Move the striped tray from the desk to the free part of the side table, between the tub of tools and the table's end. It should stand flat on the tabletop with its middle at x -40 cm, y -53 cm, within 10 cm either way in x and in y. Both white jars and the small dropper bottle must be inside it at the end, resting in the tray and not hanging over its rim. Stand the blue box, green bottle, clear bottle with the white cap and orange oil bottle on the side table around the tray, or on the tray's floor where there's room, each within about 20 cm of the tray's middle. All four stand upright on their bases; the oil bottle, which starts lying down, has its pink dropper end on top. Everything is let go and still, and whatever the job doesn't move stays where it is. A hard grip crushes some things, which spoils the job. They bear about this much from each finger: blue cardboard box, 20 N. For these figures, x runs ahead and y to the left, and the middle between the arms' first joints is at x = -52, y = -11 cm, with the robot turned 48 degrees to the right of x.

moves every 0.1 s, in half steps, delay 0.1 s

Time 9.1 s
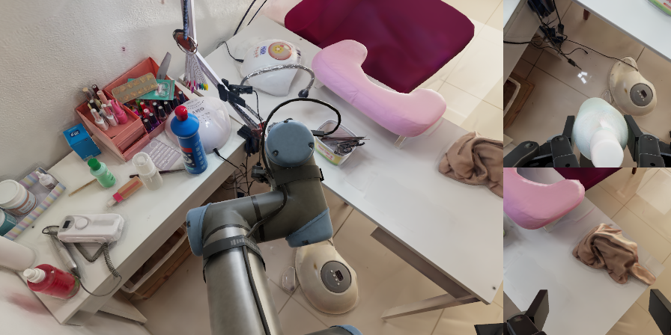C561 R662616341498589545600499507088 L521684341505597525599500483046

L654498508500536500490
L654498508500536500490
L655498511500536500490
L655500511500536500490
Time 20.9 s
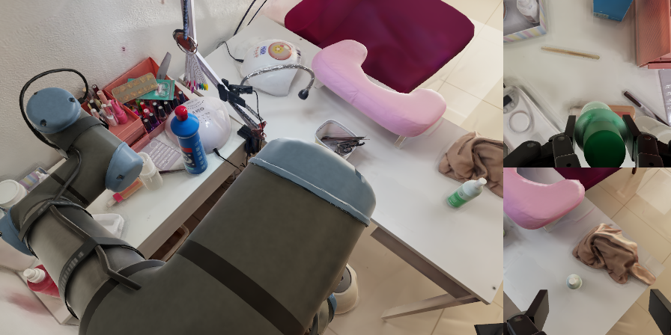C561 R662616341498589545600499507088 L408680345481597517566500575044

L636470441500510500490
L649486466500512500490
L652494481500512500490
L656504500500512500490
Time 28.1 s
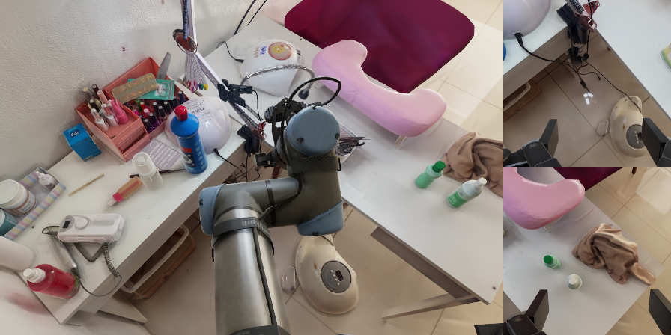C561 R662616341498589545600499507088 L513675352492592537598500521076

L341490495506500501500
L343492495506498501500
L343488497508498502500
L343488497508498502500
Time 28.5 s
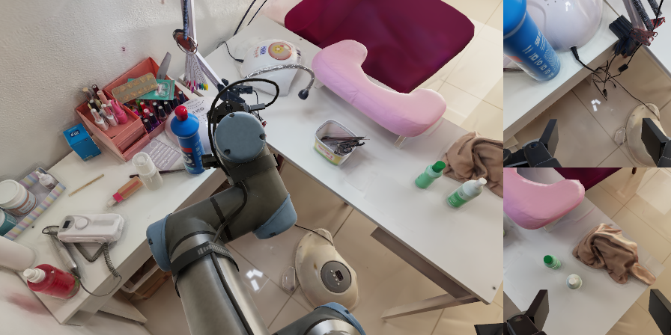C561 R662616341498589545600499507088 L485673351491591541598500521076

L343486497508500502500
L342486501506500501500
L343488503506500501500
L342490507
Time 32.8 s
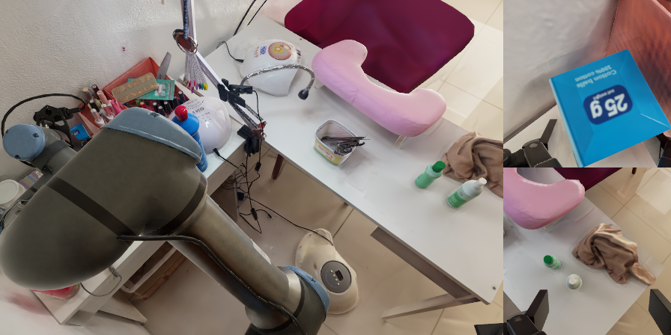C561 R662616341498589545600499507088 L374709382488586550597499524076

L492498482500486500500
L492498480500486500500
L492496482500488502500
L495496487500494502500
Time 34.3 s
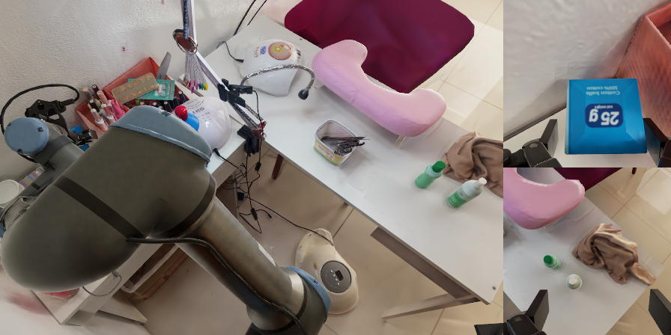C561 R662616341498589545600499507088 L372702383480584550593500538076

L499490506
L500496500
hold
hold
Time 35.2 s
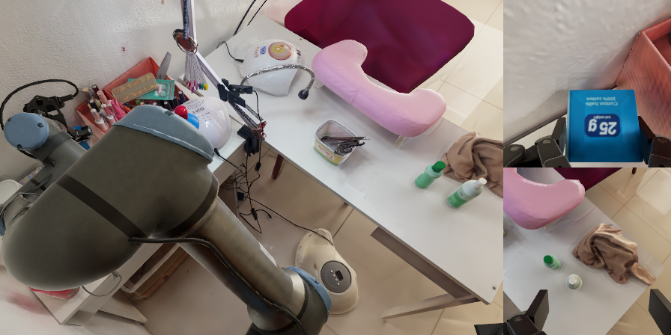C561 R662616341498589545600499507088 L372700384479584550592500539060

L502488498
L505474497
L510448492
L512434491
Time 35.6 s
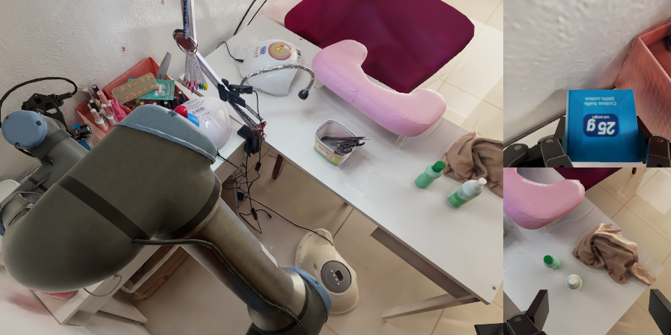C561 R662616341498589545600499507088 L372697383479584550592500539059

L510436490
L508452494
L503476497
L500488500
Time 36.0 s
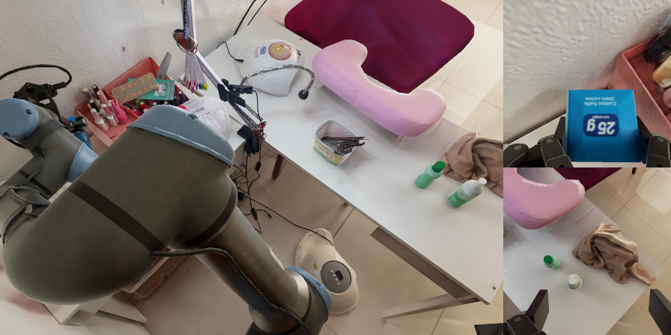C561 R662616341498589545600499507088 L374687382479584550592500539059

hold
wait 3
L509488488
L517478477
L540454450
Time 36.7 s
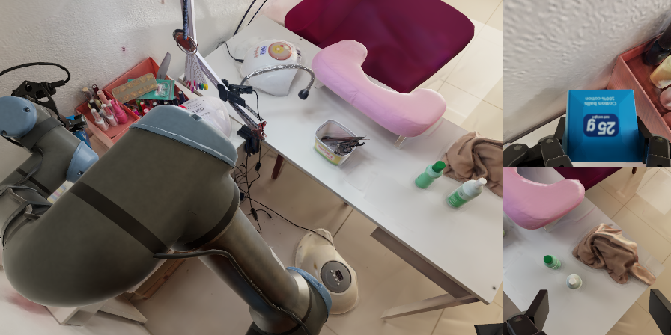C561 R662616341498589545600499507088 L375685381479584550592500539059

L554440434
L576422417
L585420415
L601420414
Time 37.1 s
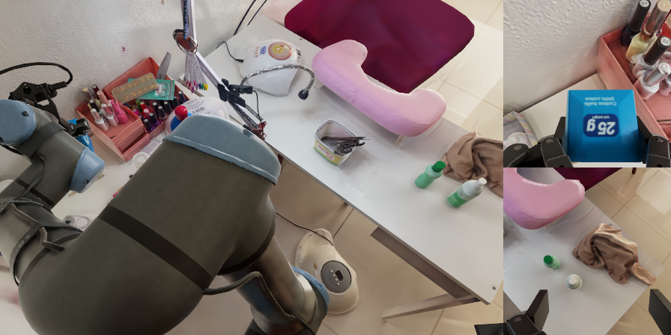C561 R662616341498589545600499507088 L385674369479584550592500539059

L607426418
L619434427
L624442434
L637458447
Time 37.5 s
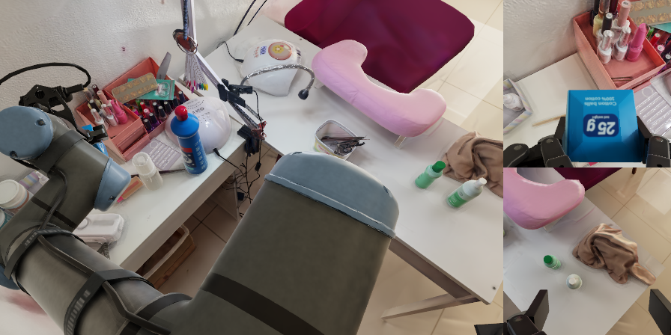C561 R662616341498589545600499507088 L405661355479584550592500539059

L644468455
L651484468
L653492477
L656504490
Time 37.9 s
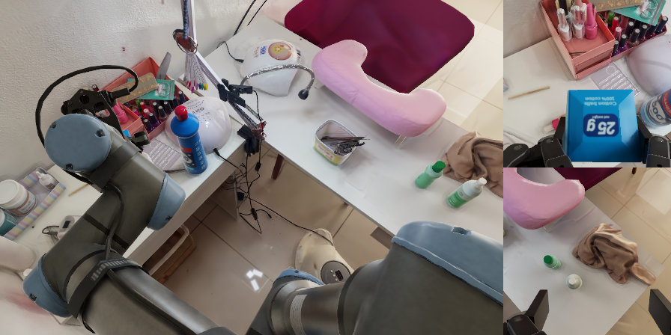C561 R662616341498589545600499507088 L431655347479584550592500539059

L655510496500502500500
L653518502500504500500
L653518504500506500500
L655518504500508500500
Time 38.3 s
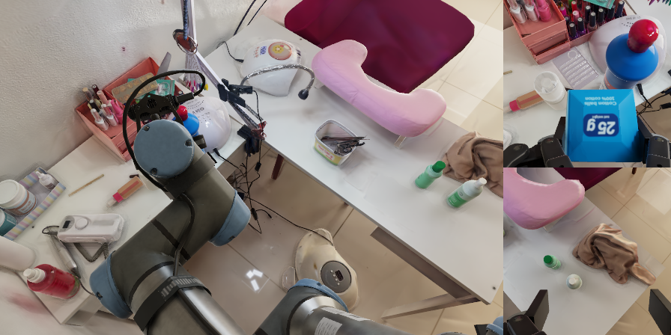C561 R662616341498589545600499507088 L458657347480584550593500537059

L655516502500510500500
L654516500502510500500
L654514500502510500500
L654512500500510500500
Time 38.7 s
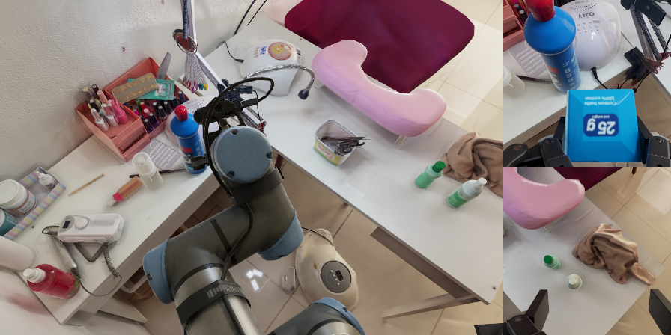C561 R662616341498589545600499507088 L486660347483584552595500532059

L656510500500512500500
L654510500500510500500
L655506504500510500500
L654508508500510500500
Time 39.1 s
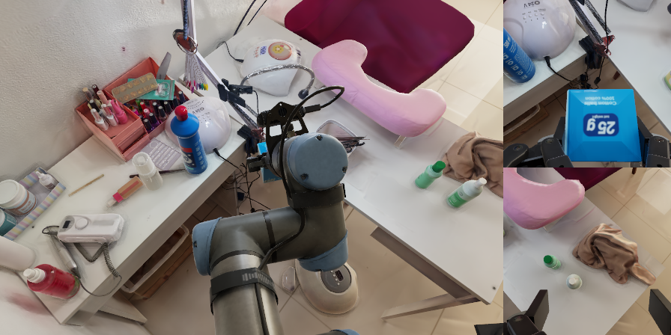C561 R662616341498589545600499507088 L514662347486584553597500526059

L655510513500510500500
L654512518502508500500
L653512522500506500500
L649516530
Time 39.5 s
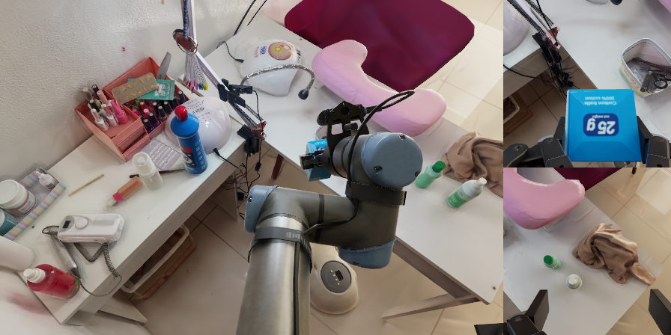C561 R662616341498589545600499507088 L542664350489584553598500520059

L648520534
L645532539
L645538541
L635556545
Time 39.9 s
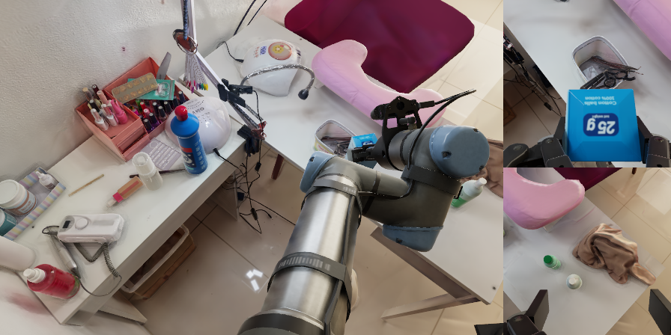C561 R662616341498589545600499507088 L568668356490584553598500519059

L631568546
L612594542
L600610539
L568626528
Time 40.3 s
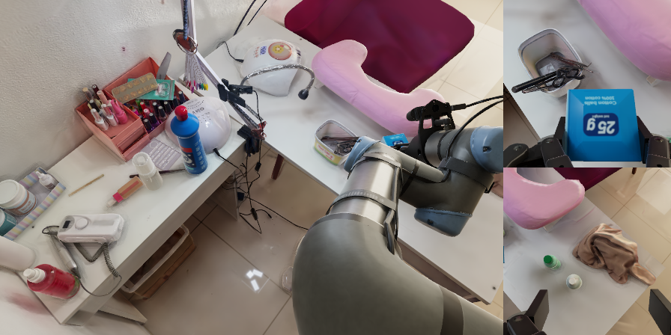C561 R662616341498589545600499507088 L591681364490584553598500519059

L547630521
L521610507
L510590502
L500556498
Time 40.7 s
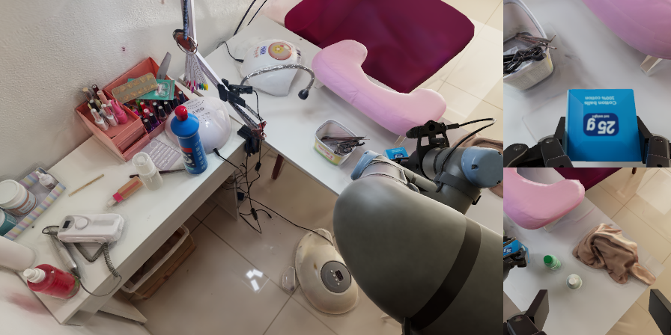C561 R662616341498589545600499507088 L599702367490584553598500519059

L498542500
L498520498
L500510498
L500504498
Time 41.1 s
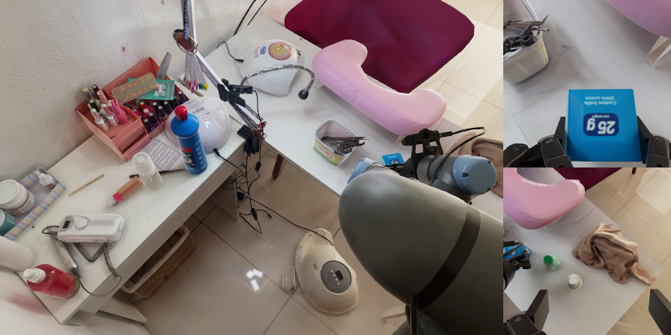C561 R662616341498589545600499507088 L599708367490584553598500519059

L500502500
L498502500500500500512
L498502500500500500512
L502488490500500500512
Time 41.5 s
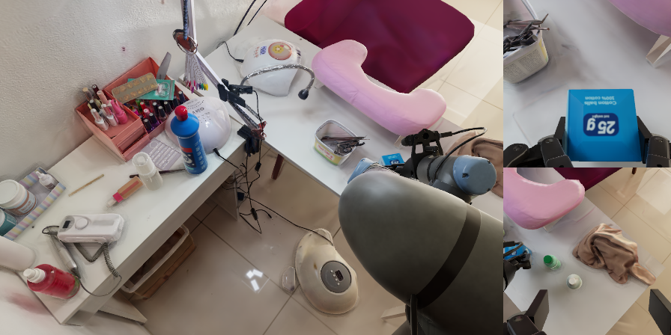C561 R662616341498589545600499507088 L599708367490584553598500519064

L504472482
L506444464
L506428454500498498500
L487420448499492496500
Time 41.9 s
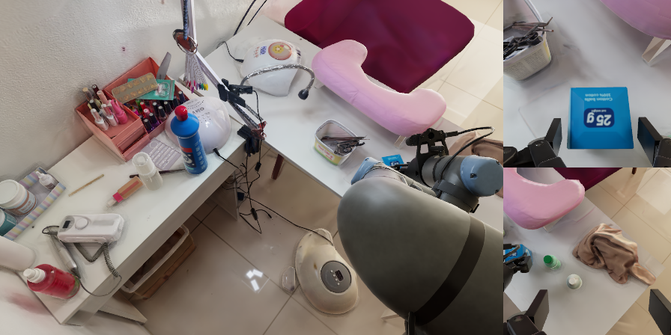C561 R662616341498589545600499507088 L600702363490584553598500519070

L466424449497488493500
L422430454496480489500
L393434455497476487500
L367444462496468483500
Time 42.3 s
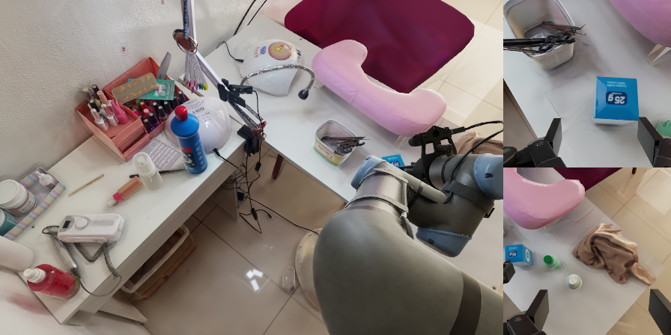C561 R662616341498589545600499507088 L592689354489585551596496528070

L362450467494468482500
L356462474493464478500
L353466477495462478500
L353474479493458476500
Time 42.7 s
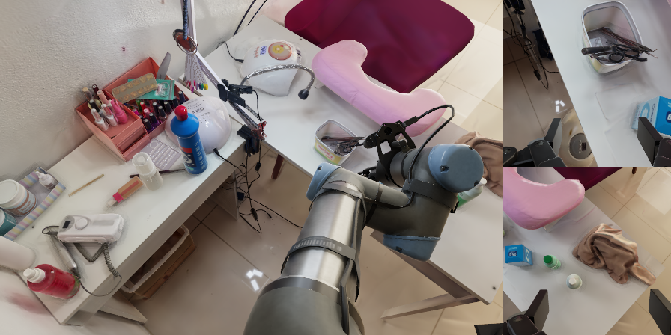C561 R662616341498589545600499507088 L567681349490588546587486547070

L353476479493458478500
L353480481491456475500
L352482483493454476500
L351486487492452474500
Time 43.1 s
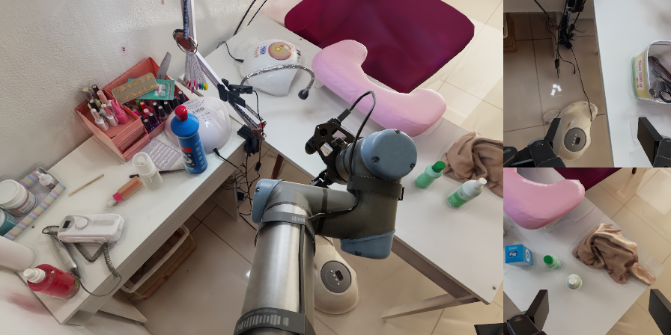C561 R662616341498589545600499507088 L540676345491592539568477569070

L351488487492452474500
L351488489492452472500
L351490489492452472500
L350492491492452472500
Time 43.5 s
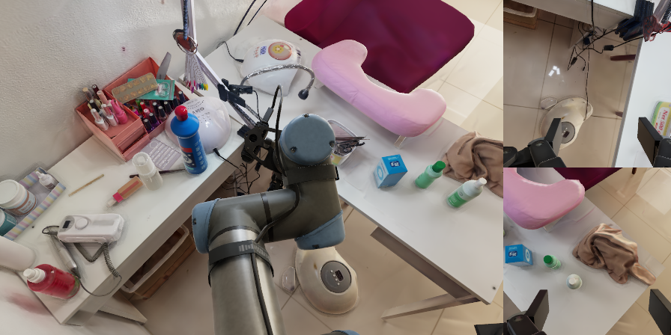C561 R662616341498589545600499507088 L513674343497595533540472587070

L352492493492450474500
L351490495492450474500
L351492495492450474500
L351492497492452474500
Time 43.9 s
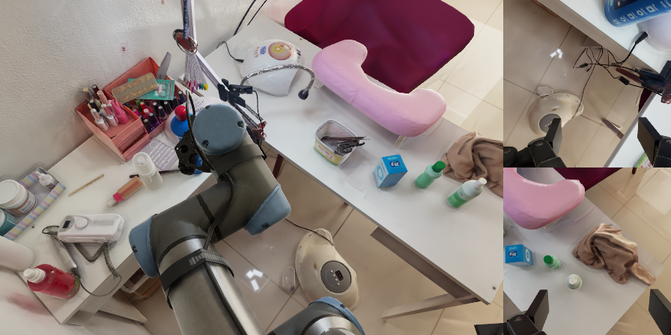C561 R662616341498589545600499507088 L486673342504596527506472596070

L352492499494454474500
L352490501494454474500
L350492503494456474500
L351498505493456476500
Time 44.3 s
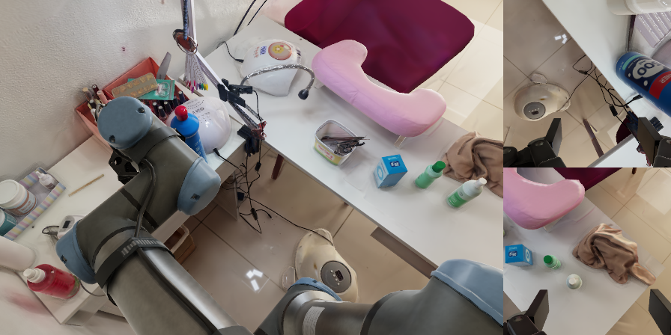C561 R662616341498589545600499507088 L460671342512596525474478594070

L352504510493458476500
L357526515493460478500
L361544518493464478500
L380578522494466480500
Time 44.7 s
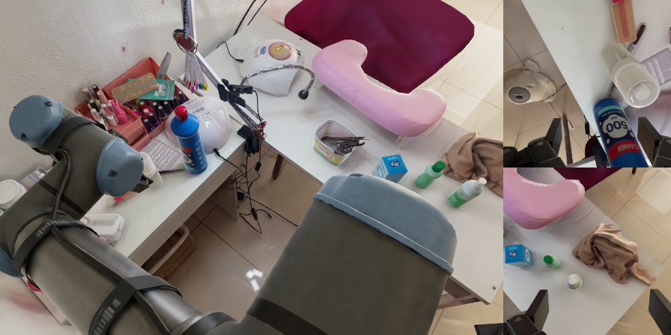C561 R662616341498589545600499507088 L433673344519595525448488585070

L393596527496468483500
L422610527495472485500
L438606527497478487500
L465582519498486491500
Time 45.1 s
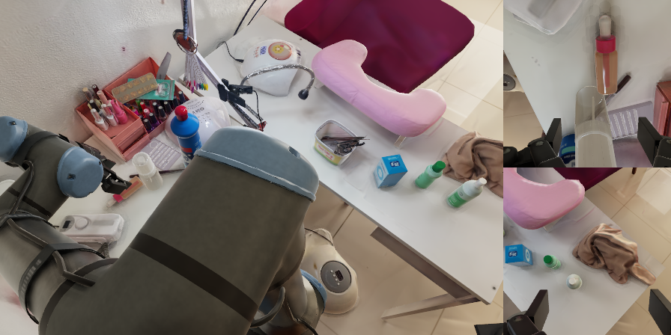C561 R662616341498589545600499507088 L415690349525593526432497574070

L476560515499490496500
L488528506
L493512505
hold
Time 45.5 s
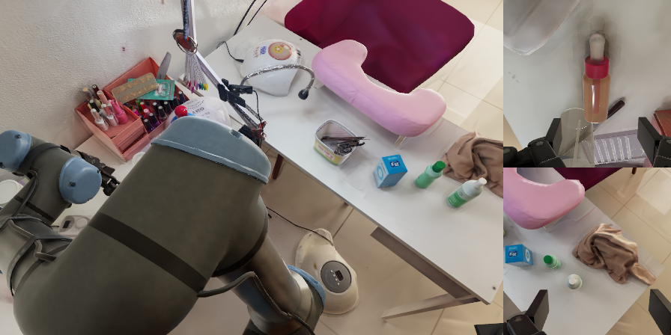C561 R662616341498589545600499507088 L412700351526593527428500569070

hold
hold
hold
L502514500500500500480
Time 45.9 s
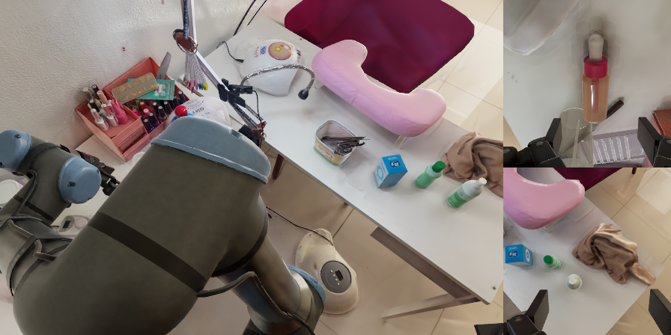C561 R662616341498589545600499507088 L411700351526593527428500569070

L502528500500500500480
L504556499500498500480
L504572499500498500494
L504570499
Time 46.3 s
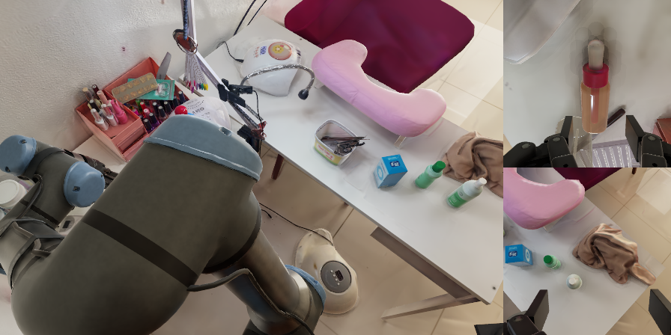C561 R662616341498589545600499507088 L411706351525593527428500569050

L502554500
L502526500
L504512501
hold
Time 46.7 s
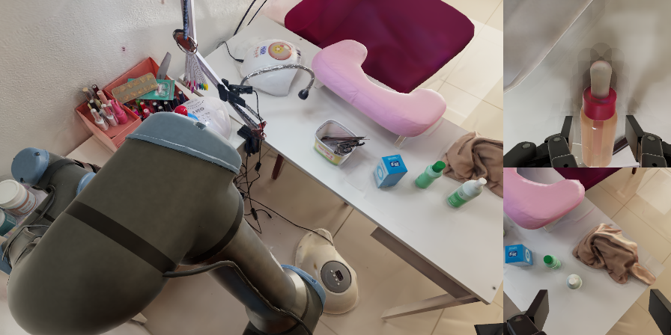C561 R662616341498589545600499507088 L411715351525593527427500569050

hold
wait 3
L500500500500500500460
L500500500500500500460
L500498500500500500460
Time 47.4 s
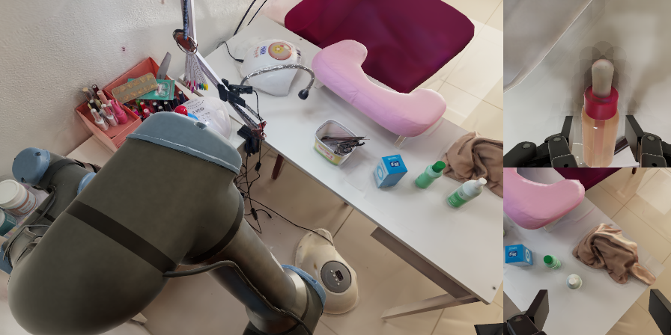C561 R662616341498589545600499507088 L412715351526593527427500569042

L500498500500500500466
L500486500500500500469
L500474500500500500469
L498448500500500500469
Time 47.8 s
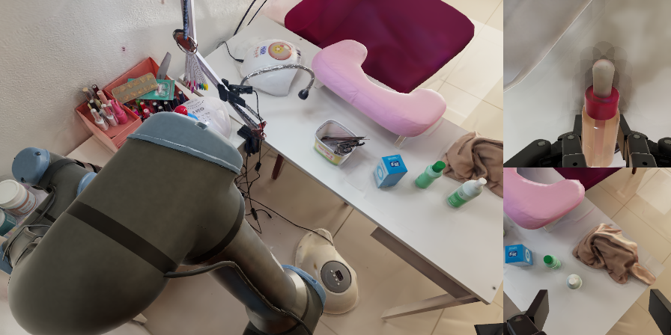C561 R662616341498589545600499507088 L412714351526593527427500569032

L498432500
L498434500
L498448500
L498474500
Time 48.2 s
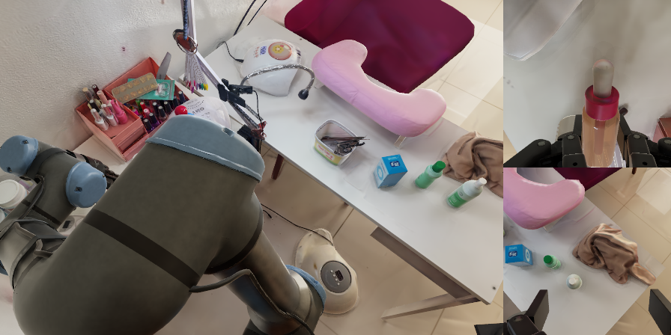C561 R662616341498589545600499507088 L412704351526593527427500569032

L498488500
hold
hold
L500490484500502502490
L499482467502504502490
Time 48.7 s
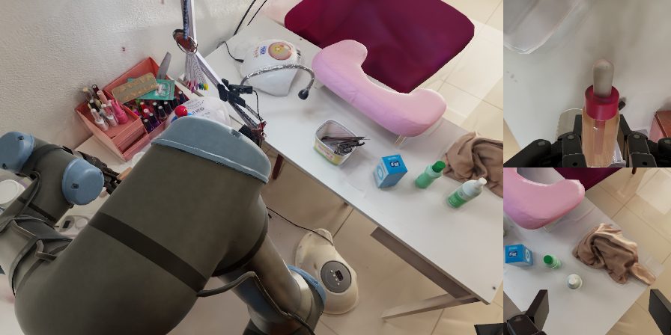C561 R662616341498589545600499507088 L412701351526593527427500569032

L515462436504510509490
L527450416505514515490
L561438413505520524490
L581436424506522526490
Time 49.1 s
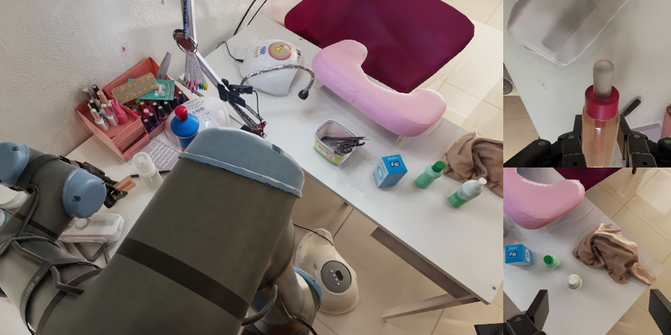C561 R662616341498589545600499507088 L415694340521594528432494573032

L613438452509528531490
L628440469511530533490
L643450495510536539490
L646454506509536541490
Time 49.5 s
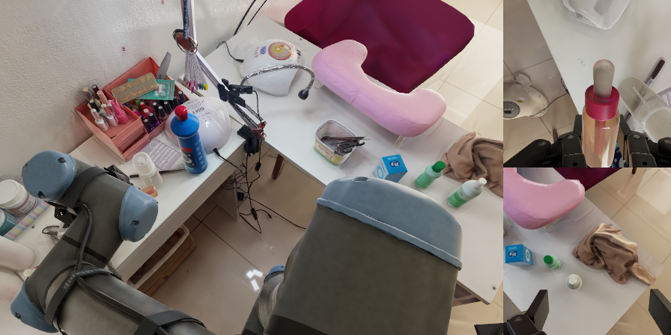C561 R662616341498589545600499507088 L435683331508595530449478583032

L647462521511540543490
L648464527513540544490
L646466533512542546490
L646466535512542546490
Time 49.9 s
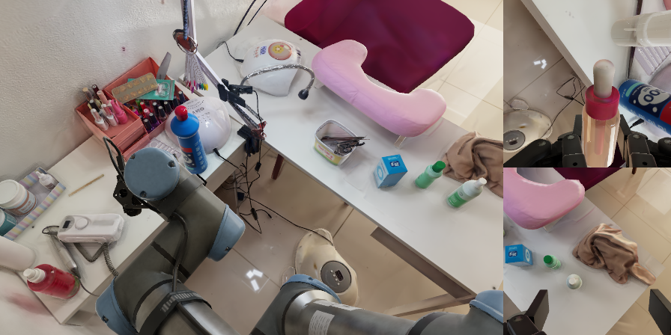C561 R662616341498589545600499507088 L462676335490592537479462590032

L645468537512544548490
L647470539514544548490
L649474540514544548490
L649480538514544548490
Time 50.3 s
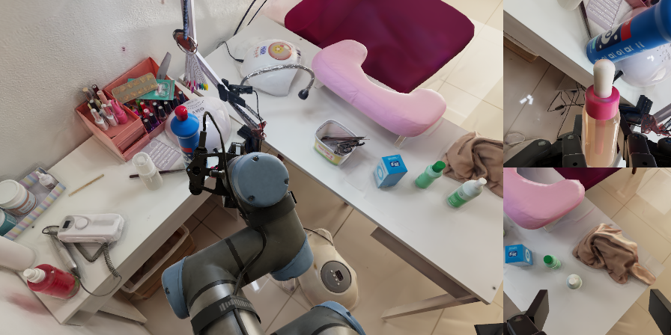C561 R662616341498589545600499507088 L488670342475583549516453587032

L651492532512544548490
L653500529514544548490
L653516520512544546490
L652524516512544546490
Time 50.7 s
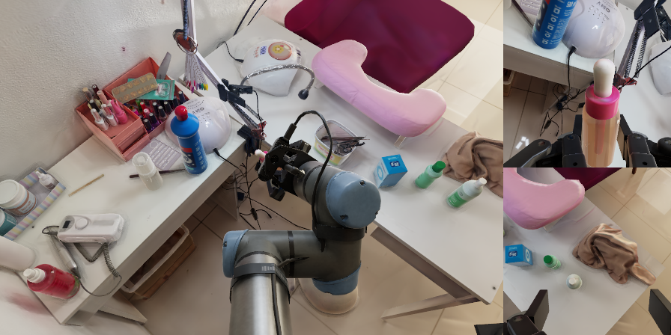C561 R662616341498589545600499507088 L515668348468570564553457573032

L652536510510542545490
L650540507512540546490
L649550503511538541490
L646556498512536540490
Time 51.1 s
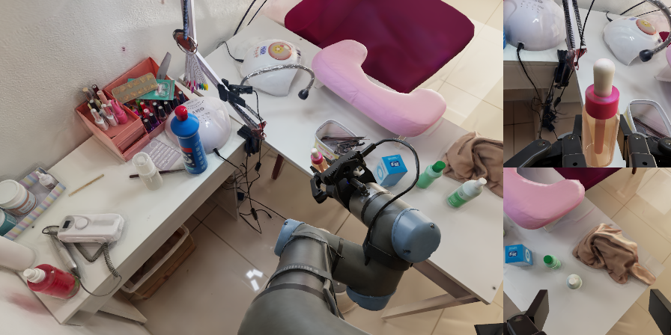C561 R662616341498589545600499507088 L543674349468555577580472553032

L642564497510532537490
L641570495509532535490
L630584495507528530490
L625594493508526528490
